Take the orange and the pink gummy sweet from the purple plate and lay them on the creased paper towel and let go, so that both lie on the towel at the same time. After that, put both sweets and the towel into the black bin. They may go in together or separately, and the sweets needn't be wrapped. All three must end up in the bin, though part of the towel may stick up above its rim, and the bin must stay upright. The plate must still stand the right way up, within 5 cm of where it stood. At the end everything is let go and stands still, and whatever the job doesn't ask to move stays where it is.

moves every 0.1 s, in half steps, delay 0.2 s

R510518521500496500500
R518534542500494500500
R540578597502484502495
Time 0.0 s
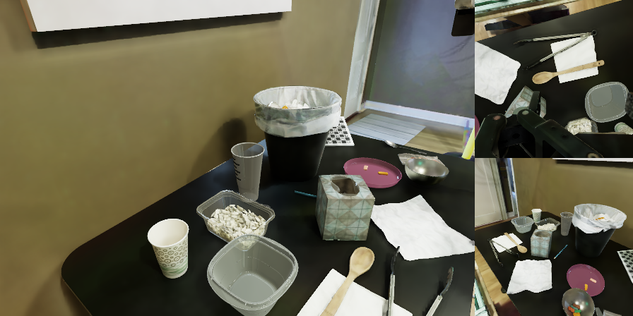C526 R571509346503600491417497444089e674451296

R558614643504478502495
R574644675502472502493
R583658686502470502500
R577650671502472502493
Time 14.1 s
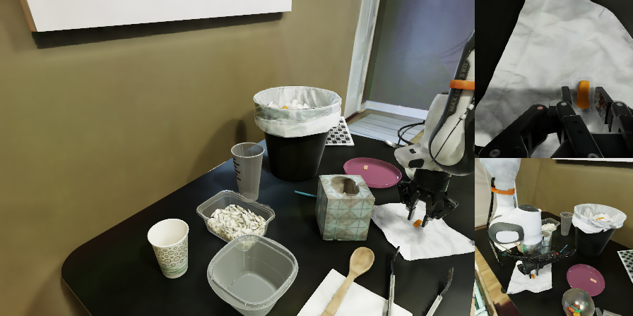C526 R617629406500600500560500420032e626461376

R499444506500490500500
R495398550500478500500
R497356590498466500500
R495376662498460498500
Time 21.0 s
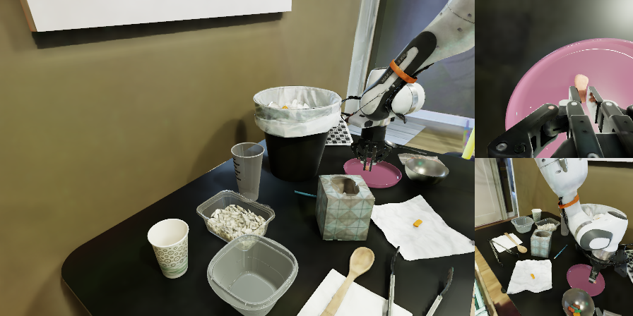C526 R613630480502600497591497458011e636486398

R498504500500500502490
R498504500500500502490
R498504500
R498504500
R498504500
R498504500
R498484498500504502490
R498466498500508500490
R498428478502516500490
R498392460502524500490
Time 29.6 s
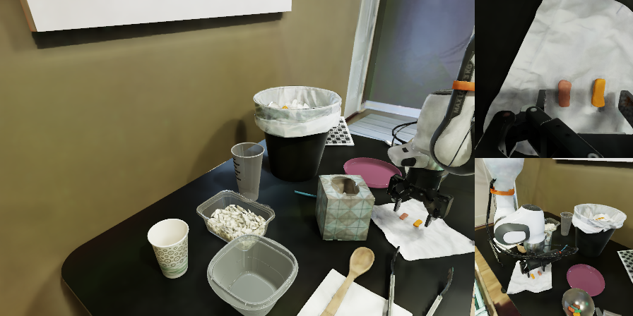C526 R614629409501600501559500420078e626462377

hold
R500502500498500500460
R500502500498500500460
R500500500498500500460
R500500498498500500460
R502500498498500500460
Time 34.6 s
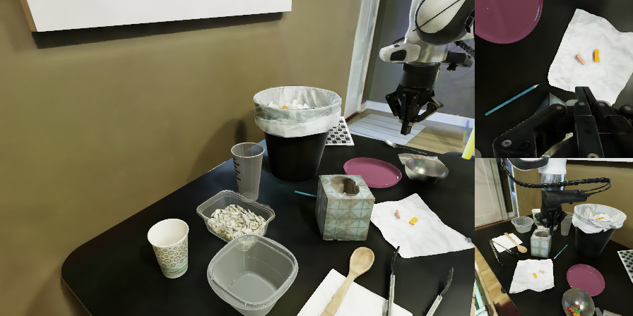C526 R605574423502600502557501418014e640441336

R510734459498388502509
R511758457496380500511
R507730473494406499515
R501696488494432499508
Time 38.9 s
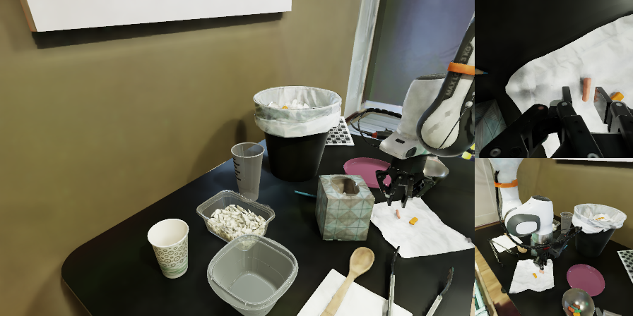C526 R607623417500600501595501469031e628458373

R502526496498502500500
R500530496
R498534500
R496532504
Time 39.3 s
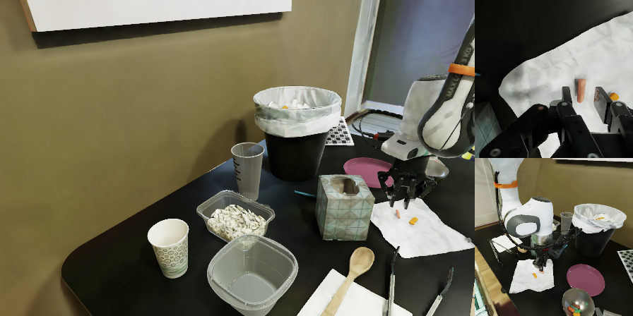C526 R608624416501600500595499468031e628459374

R493534507
R491536511
R491536511
R491538511
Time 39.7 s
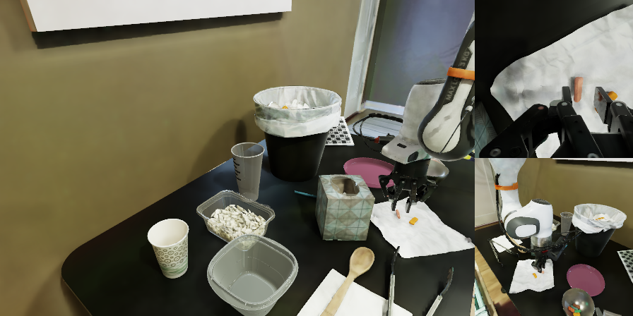C526 R609626415501600499595498468031e627460376

R491538511
R491536513
R491538513
R491538513
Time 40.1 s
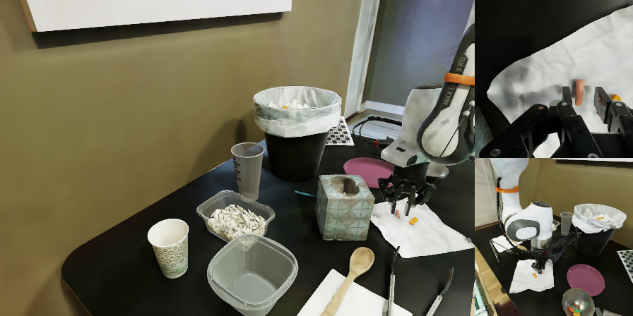C526 R609628415501600499595498468031e626462377

R491538511
R491538511
R491538511
R500500500500500500500
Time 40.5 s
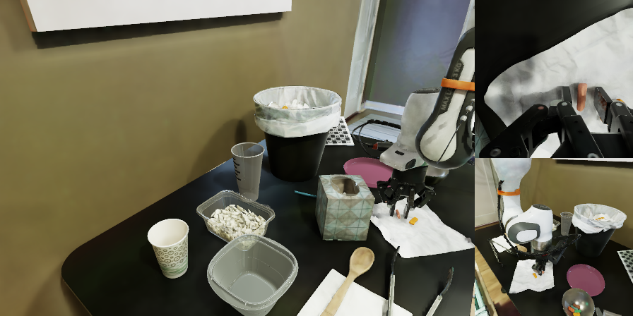C526 R609630415501600499595498468031e626463379

hold
hold
hold
hold
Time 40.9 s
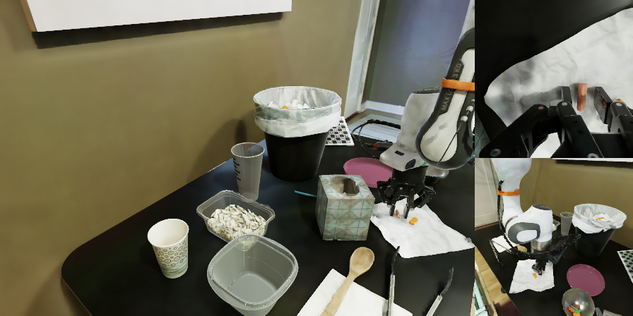C526 R609630415501600499595498468031e625463379

R500502500500500500469
R500502500500500500469
R500502498500500500473
R502504498500500500484
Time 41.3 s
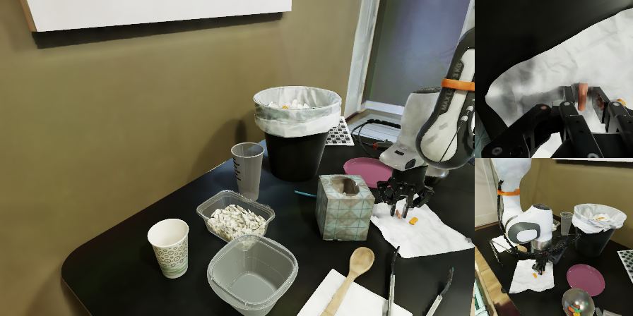C526 R608630415501600499595499468015e625463379

R502504498500500500486
R500504498500500500486
R500504498500500500486
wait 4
R500490500
R500476500
R500456500
R500438500
R498442500
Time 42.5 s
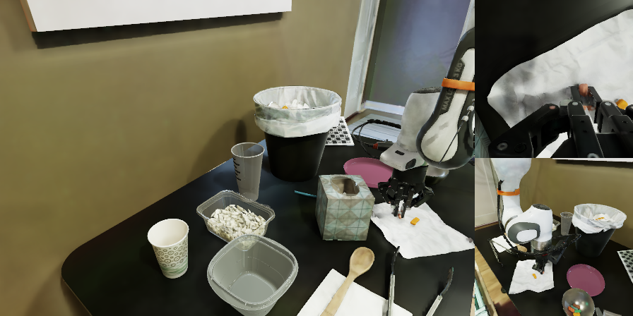C526 R609629415502600499595498468014e626462377

R498452500
R500466498
R502476496
R502482498
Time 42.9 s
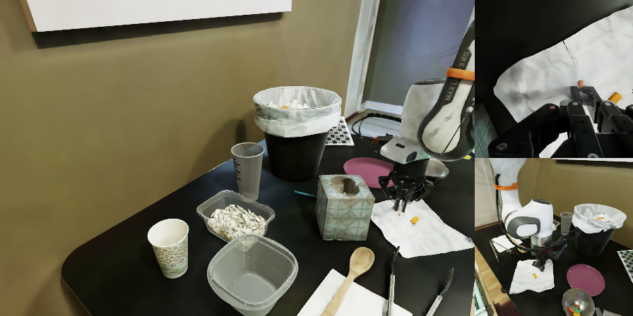C526 R609624415502600500595498468014e627459374

R500484500
R500486502
R500488502
R500492500
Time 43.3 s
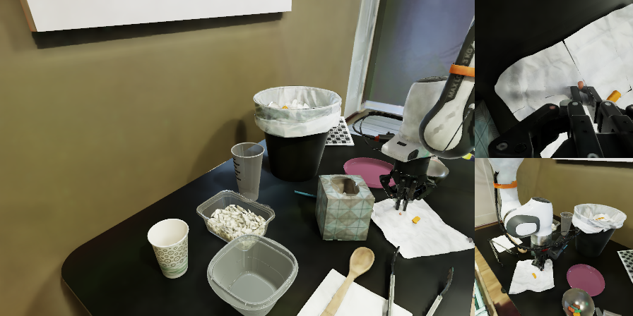C526 R609623415502600499595498468014e628458373

hold
hold
hold
hold
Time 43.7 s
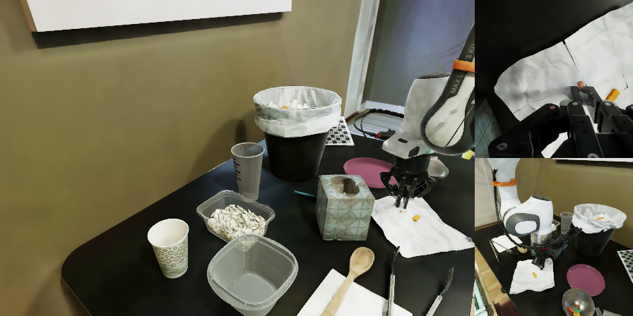C526 R609622415501600499595499468014e629457372

hold
hold
hold
hold
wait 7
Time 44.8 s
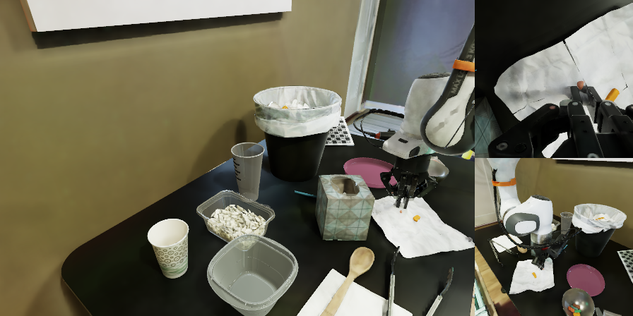C526 R609622415501600499595498468014e629457373

hold
hold
hold
hold
R500502504
R500500504
R500500504
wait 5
R498514502
R498526502
R498540502
R496550504
R494542503
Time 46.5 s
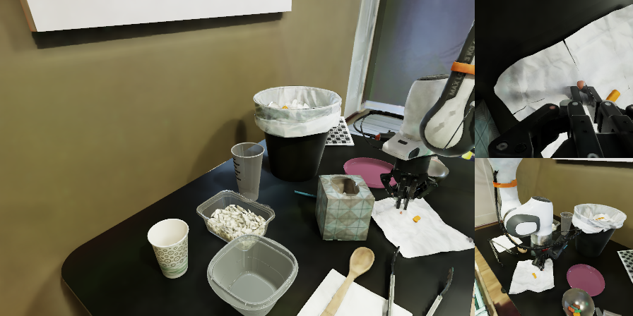C526 R609624415502600499595498468014e628459374

R494530503
R494516503500500500517
R494504503502500500517
R494498503502500500517
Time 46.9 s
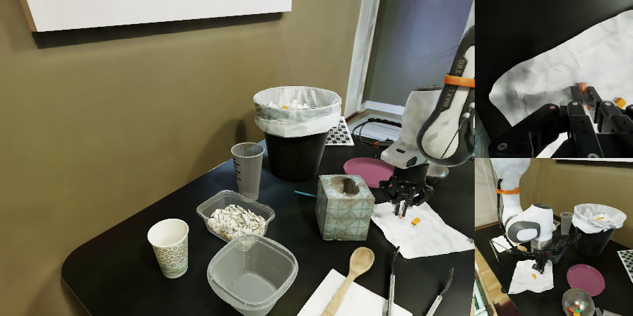C526 R609630415502600498595498468014e626462378

R496498502502500500508
R496498500
hold
hold
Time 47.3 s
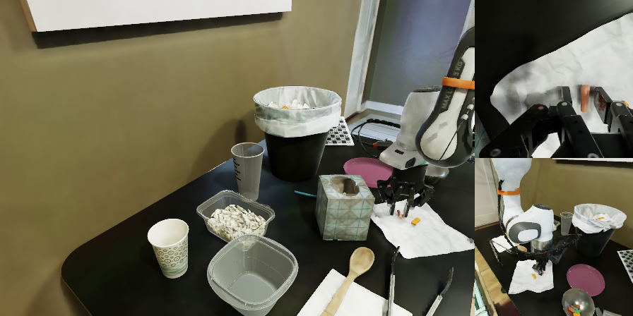C526 R609630416502600499595498469031e626463379

hold
hold
hold
hold
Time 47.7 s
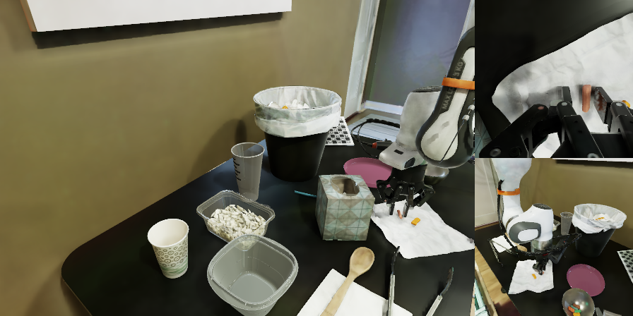C526 R608630416502600499595498468031e626463379

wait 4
R502496498
R502492496
R502492496
R502492496
R502492498500500500469
R502492498500500500469
R502492498500500500473
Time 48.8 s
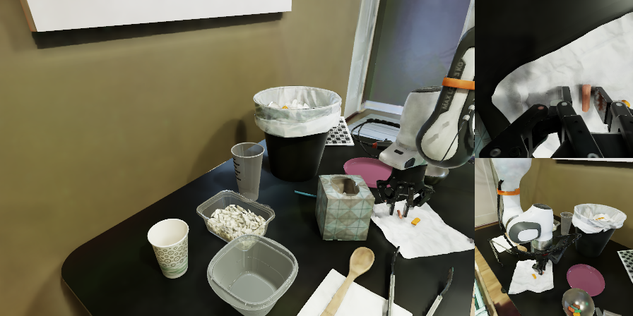C526 R609630415502600499595498468022e626463378

R502492498500500500483
R502494498500500500487
R502496498500500500487
R502498500500500500487
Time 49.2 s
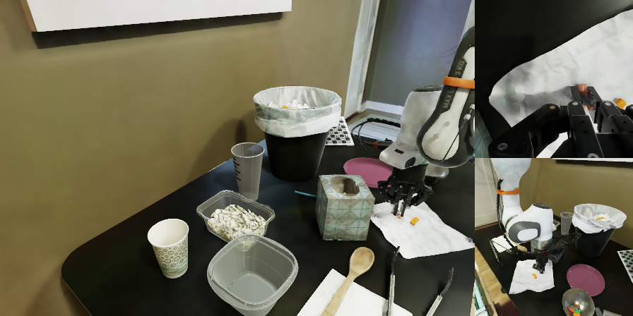C526 R609629415501600499595498468014e626462378

hold
hold
hold
hold
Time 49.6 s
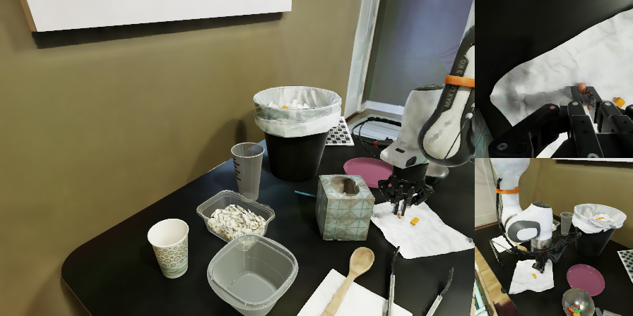C526 R609628415501600500595498468014e626462378

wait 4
R500502500498500500515
R500502500498500500515
R500502500498500500514
R498502500498500500505
hold
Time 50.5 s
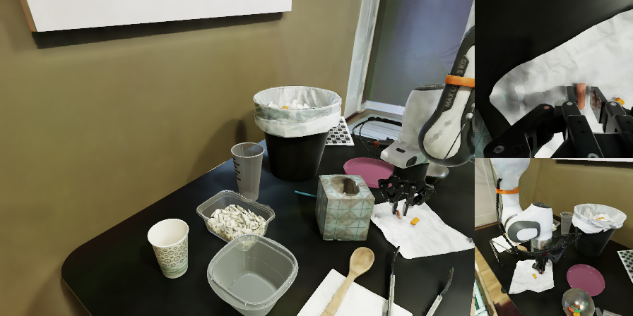C526 R609628415501600500595498468029e626462378

R496502500
hold
hold
hold
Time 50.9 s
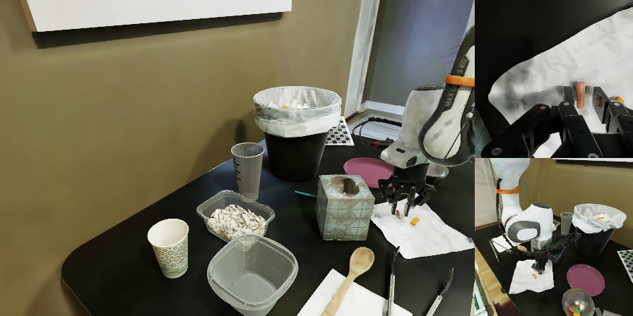C526 R609629415502600499595498468028e627462378

hold
hold
R500498500502526500500
R500494500502554500500
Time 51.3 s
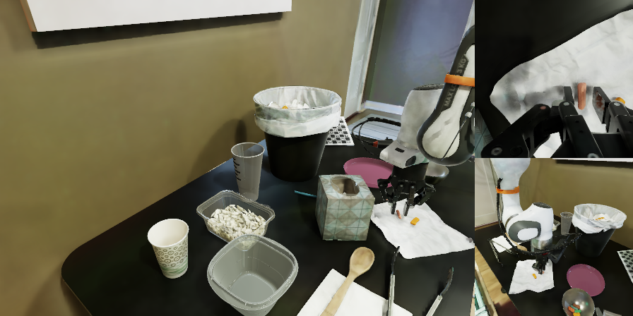C526 R609628415502600499594498467028e627462378

R500488498502590500500
R496482498502614500500
R495478493502628500500
R493472491502632498500
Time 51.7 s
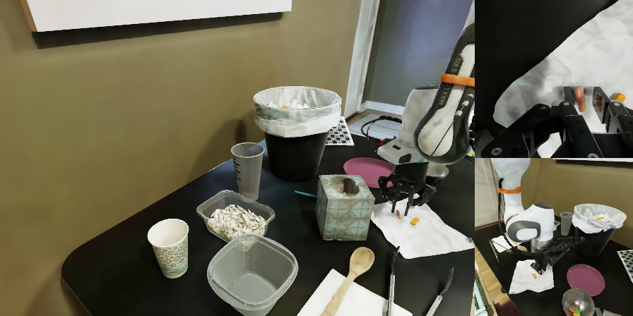C526 R610628416501600498572498431028e626461377

R493472489502624498500
R495470487502614498500
R501472490502606498500
R507472491502604498500
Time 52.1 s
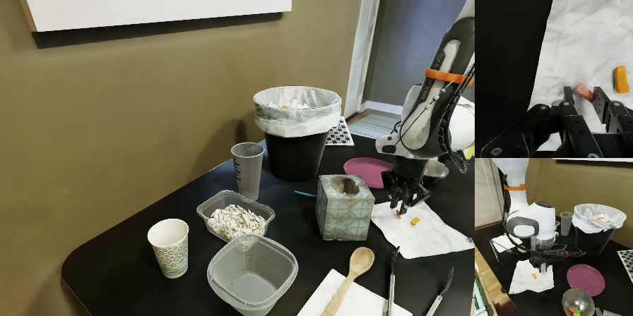C526 R608626417500600498519499402028e623460374

R509474493502596498517
R509476493502588498517
R507484493502560498523
R507494493502534498513
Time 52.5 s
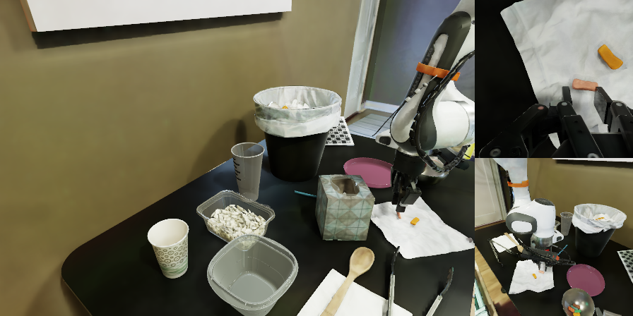C526 R608624417499600499473499404043e622459372

R507512491500510498509
R507528491500496498500
R507540491500494498500
R509546495
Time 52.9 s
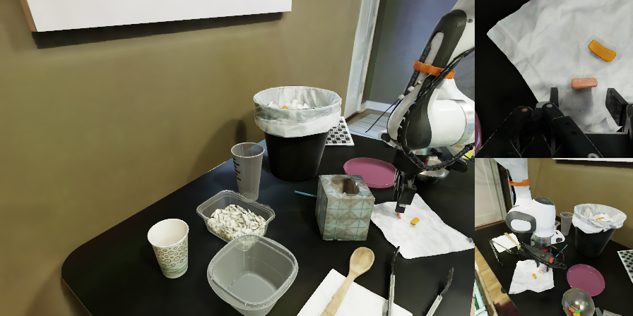C526 R608624416499600498466498406054e621459372

R510536505
R509524511
R507514513506498499500
R505506513506498499500
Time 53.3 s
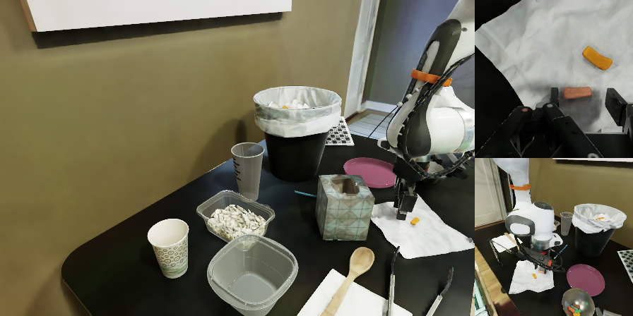C526 R608629414500600496468497405054e620462375

R503504512506498499500
R505504511506498499500
R505506509
R504506504
